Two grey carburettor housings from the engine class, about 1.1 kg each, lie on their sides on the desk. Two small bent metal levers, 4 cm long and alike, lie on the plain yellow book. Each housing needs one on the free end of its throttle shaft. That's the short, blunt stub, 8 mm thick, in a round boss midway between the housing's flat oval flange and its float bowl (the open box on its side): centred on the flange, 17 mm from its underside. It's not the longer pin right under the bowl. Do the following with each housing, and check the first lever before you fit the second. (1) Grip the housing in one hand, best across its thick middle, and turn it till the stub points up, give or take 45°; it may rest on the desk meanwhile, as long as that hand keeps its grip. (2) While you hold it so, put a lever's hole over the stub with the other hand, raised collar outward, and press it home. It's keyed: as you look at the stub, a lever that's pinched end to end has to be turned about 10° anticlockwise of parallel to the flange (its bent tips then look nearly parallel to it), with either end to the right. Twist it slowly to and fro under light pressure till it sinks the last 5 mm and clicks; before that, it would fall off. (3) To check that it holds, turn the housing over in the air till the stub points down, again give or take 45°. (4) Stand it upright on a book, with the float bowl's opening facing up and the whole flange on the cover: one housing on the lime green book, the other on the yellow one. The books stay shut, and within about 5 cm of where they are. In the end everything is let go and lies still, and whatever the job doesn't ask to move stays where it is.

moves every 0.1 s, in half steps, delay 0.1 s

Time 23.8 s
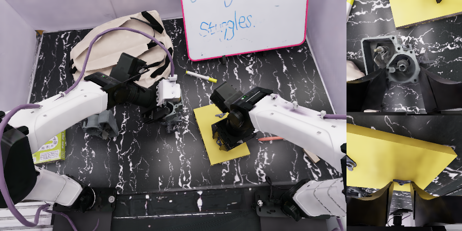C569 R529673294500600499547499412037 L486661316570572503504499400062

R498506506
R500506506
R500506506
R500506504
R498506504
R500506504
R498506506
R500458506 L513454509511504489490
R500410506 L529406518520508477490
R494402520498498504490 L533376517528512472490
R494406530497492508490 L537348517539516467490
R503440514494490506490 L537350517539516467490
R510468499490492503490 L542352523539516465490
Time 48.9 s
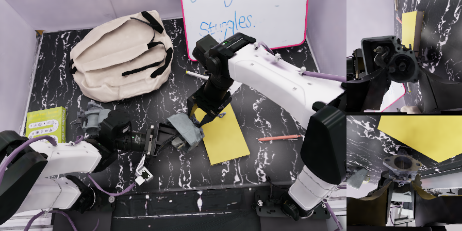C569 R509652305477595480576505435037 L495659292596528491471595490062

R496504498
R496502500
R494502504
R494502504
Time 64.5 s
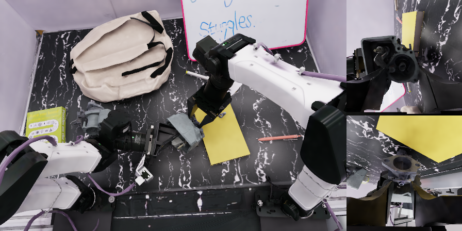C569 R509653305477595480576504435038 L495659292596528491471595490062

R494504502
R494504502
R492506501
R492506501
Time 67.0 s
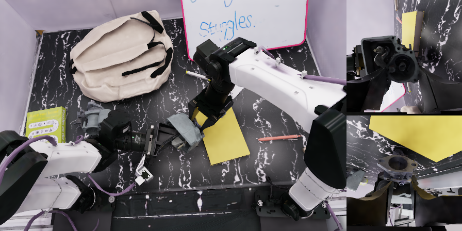C569 R510653303478596480576504436038 L495659292596528491471595490062

R498538506497502492490
R502546502493510485490
R502548502493512485490
R504554498493510483490
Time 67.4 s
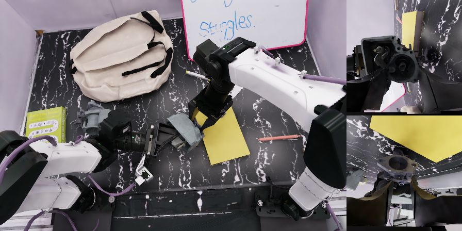C569 R510653303478596480575503434038 L495659292596528491471595490062

R508560497493506483490
R511564493491504481490
R515570491492504479490
R515570491492502479490
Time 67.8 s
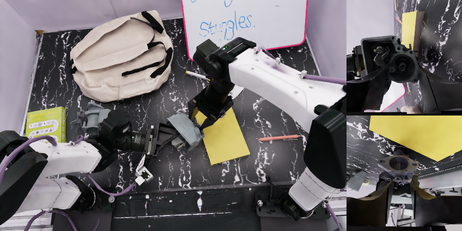C569 R510653303478596480573502431038 L495659292596528491471595490062

R515576489494492479490
R517582489494484479490
R517580489494484479490
R517580489494486479490
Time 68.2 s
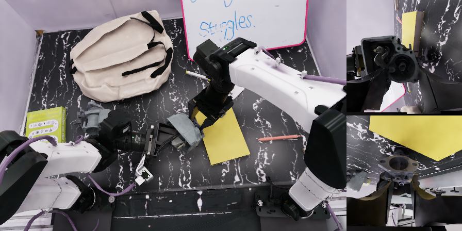C569 R510653303478596480573502432038 L495659292596528491471595490062

R517580489492488479490
R517580489492488477490
R517580489492490477490
R517580489492490477490
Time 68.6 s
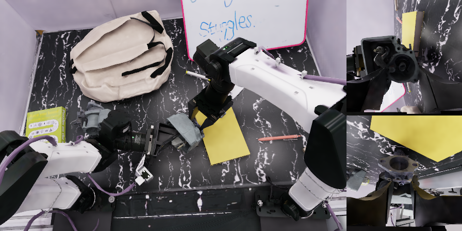C569 R510653303478596480574503433038 L495659292596528491471595490062

R517580489492490477490
R517580489492490477490
R517580489492490477490
R514560495493492481490
R512542501495494486490
R510522505497494490490
R505504512498496494490
R503490516500496498490
R496476520502498504490
R489486515504496504490
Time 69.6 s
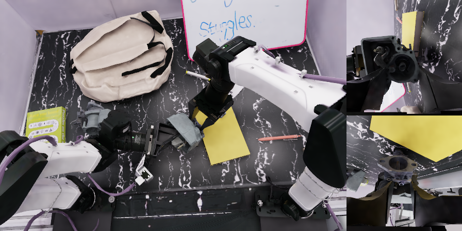C569 R510652303479596480575503434038 L495659292596528491471595490062

R489498511
R489508507
R489508507
R489508507
R491508507
R491508507
R493508508
R493508508
R493508508
R493508508
R494508506
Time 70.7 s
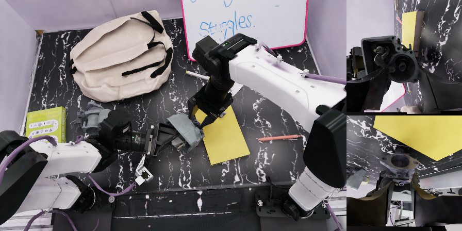C569 R510652304479596481575503434038 L495659292596528491471595490062

R496506506
R496502504
R498498504
R498496502
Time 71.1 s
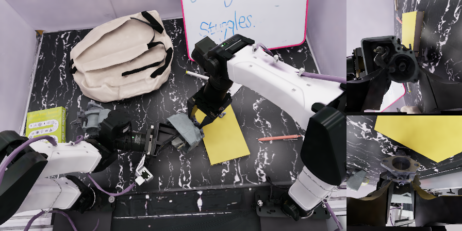C569 R509653304479596481576503435038 L495659292596528491471595490062

R500496502
R498496502
R498496502
hold
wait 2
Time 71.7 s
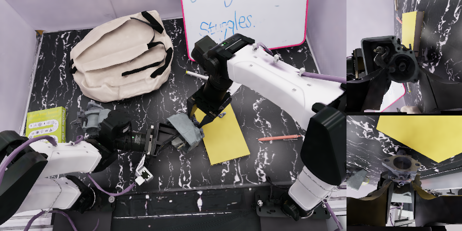C569 R509652305479596481576504435038 L495659292596528491471595490062

hold
R500502498498500502490
hold
R498504498
R496504496
R496506496
R496506496
R498508498
R498508498
R498510496
R498512496
R496516498498496502490
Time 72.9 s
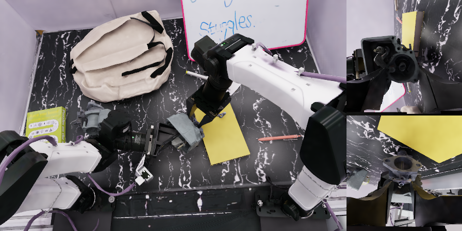C569 R508653305478596481576505435038 L495659292596528491471595490062

R494520498498490502490
R492518493498488502490
R493512489500488502490
R499512482498492498490
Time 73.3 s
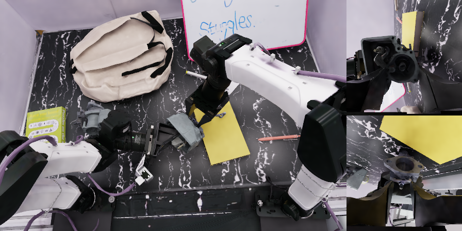C569 R508653306477595481578506437038 L495659292596528491471595490062

R506512478498498498490
R512514479496504496490
R517516481494510494490
R519518485495514492490
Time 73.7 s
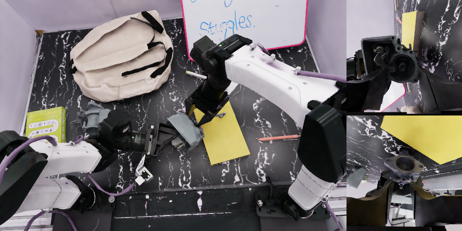C569 R507653305476595481578507437038 L495659292596528491471595490062

R521520492493518491490
R516520495491518491490
R510520497491516491490
R505520492493510491490
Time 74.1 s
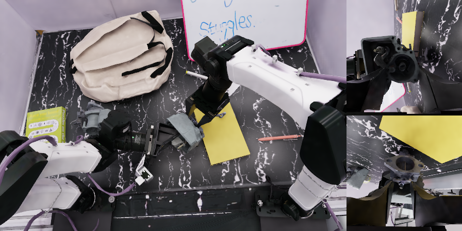C569 R507653305475595481575506434038 L495659292596528491471595490062

R501518490495506492490
R503518488496498494490
R509518489498494496490
R509516489500486496490
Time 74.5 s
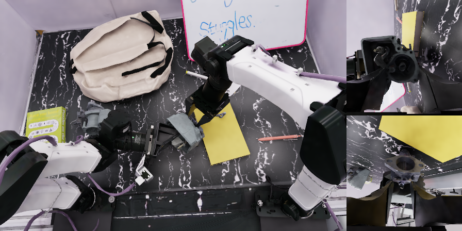C569 R507653305475595481574506433038 L495659292596528491471595490062

R509514491500480498490
R509522489498484494490
R511530487497492492490
R515538483491504485490
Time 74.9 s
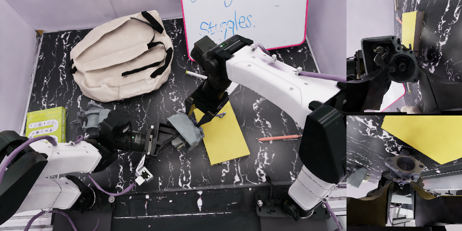C569 R507653306475595481577508437037 L495659292596528491471595490062

R520548477490514479490
R522548476488514479490
R524554474488512477490
R526560472488510475490
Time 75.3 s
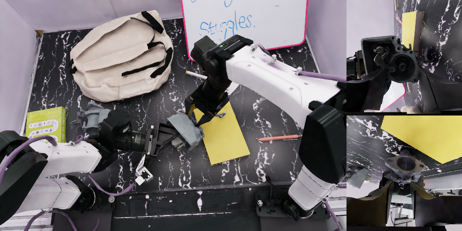C569 R507653306475595481575507434037 L495659292596528491471595490062

R530566470488508475490
R533570468486506473490
R533570468488504473490
R533576468488494473490
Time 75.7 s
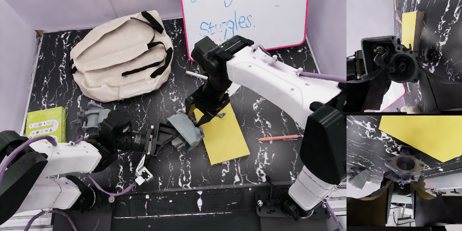C569 R507653305475595481573505432037 L495659292596528491471595490062

R533582468490486473490
R533582468490486473490
R533582468490486473490
R533582468490490473490
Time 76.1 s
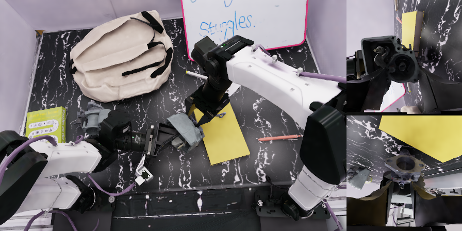C569 R507653305475595481574506433037 L495659292596528491471595490062

R533580468488490473490
R533582468488492473490
R533582468488492473490
R533582468488492471490
